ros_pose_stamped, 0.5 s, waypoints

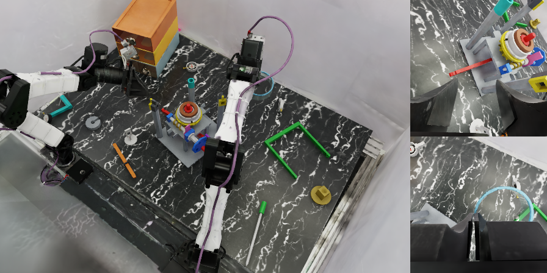R 533 -78 230, 68 31 -66, 42 -91 1, 4. L 333 204 160, 66 -68 -33, -49 -72 50, 61. Camera -167 -423 1105, 42 31 -85, 60 -80 1
right_pose: {position: {x: 0.5326, y: -0.0784, z: 0.2299}, orientation: {x: -0.889, y: -0.199, z: -0.402, w: 0.086}}
right_gripper: {position: 0.0041}
left_pose: {position: {x: 0.3330, y: 0.2036, z: 0.1597}, orientation: {x: 0.810, y: -0.101, z: 0.450, w: 0.363}}
left_gripper: {position: 0.0606}

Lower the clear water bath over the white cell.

right_pose: {position: {x: 0.4618, y: -0.0618, z: 0.2996}, orientation: {x: -0.863, y: -0.298, z: -0.401, w: 0.072}}
right_gripper: {position: 0.0000}
left_pose: {position: {x: 0.3336, y: 0.2044, z: 0.1598}, orientation: {x: 0.809, y: -0.099, z: 0.454, w: 0.359}}
left_gripper: {position: 0.0598}
